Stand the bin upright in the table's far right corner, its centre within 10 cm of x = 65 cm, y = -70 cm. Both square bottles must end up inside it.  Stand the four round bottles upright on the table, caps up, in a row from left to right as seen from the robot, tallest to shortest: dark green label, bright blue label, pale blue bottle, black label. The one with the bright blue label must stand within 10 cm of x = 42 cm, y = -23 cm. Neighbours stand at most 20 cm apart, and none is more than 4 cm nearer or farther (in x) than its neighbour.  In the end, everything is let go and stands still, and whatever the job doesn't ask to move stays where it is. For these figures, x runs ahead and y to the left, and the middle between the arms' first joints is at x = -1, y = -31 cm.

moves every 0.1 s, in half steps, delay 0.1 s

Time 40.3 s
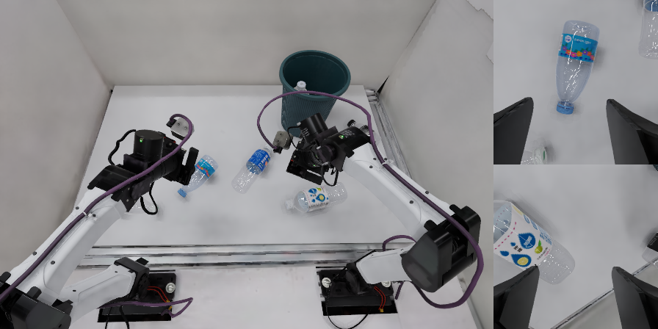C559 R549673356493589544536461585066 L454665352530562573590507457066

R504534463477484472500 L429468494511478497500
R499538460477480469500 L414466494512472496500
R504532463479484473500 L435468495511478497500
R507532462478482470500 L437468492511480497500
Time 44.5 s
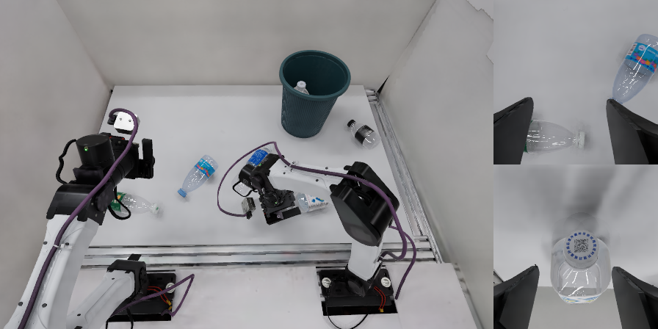C559 R536703337529595508476499597066 L429654351507551586599507488066

R494524506
R495526504
R496528502
R496528502
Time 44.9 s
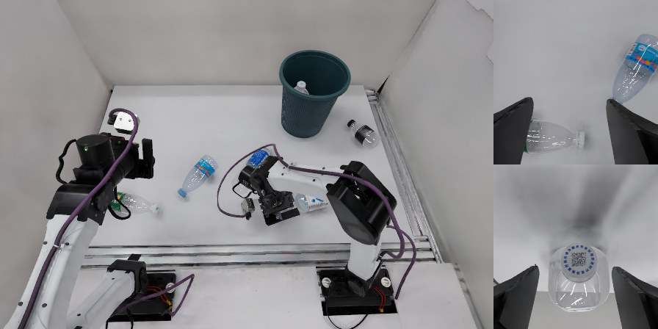C559 R536707338528595509476498597066 L429654351507551586599507488066

R496522502
R496516502
R496512502
R499510502
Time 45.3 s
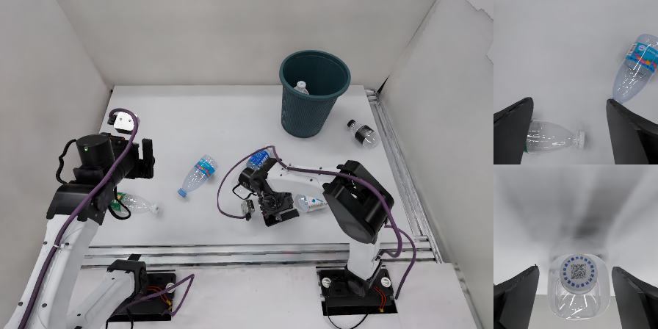C559 R536708338528596509476498597066 L429654351507551586599507488066

R499510502
R500508500
R499504502
hold
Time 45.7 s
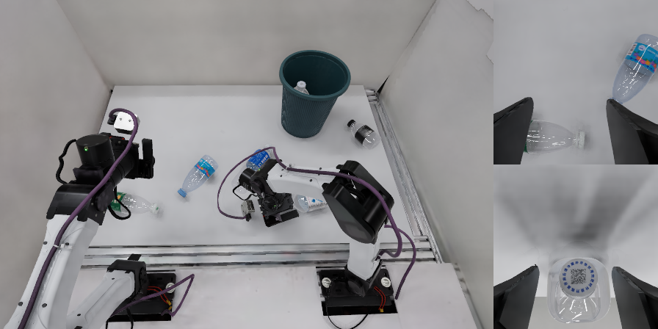C559 R536709338527596510475497597066 L429654351507551586599507488066

hold
hold
hold
hold
R500500500500500500460
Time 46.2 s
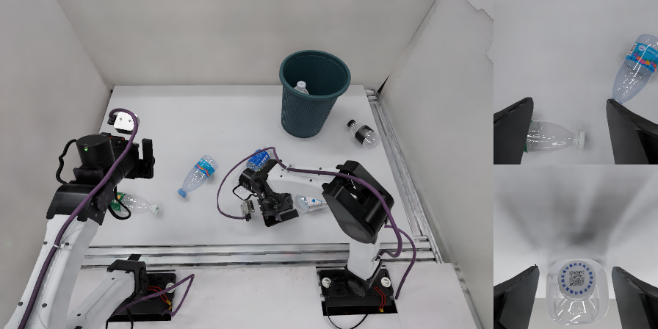C559 R536709338527596510475497597066 L429654351507551586599507488066

R500500500500500500460
R500500500500500500460
R500500500500500500471
R498470503502502501472
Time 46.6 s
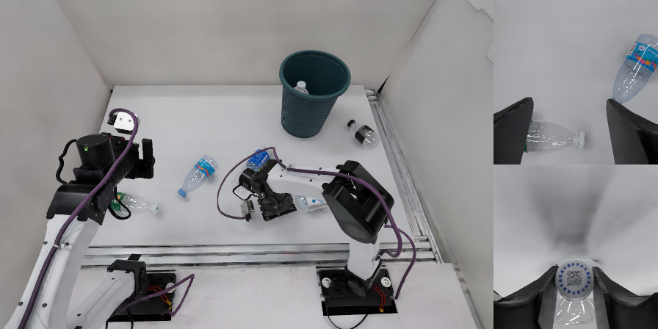C559 R536709338527596510475497597029 L429654351507551586599507488066

R494440506503502502472
R474414531513506513490
R454394556525510525490
R440390574535514535490
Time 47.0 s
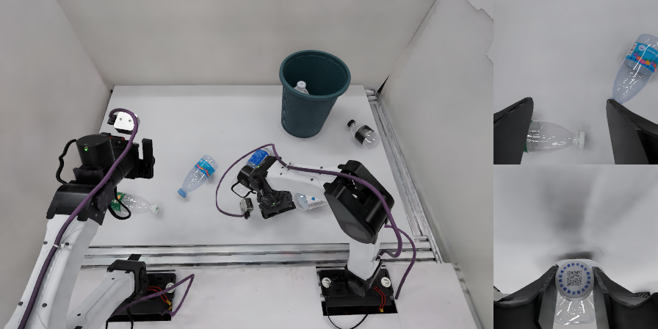C559 R532704341524596513475494597029 L429654351507551586599507488066

R437396579540518539490
R443400580540522541490
R443402585542522542490
R440390585544522546490
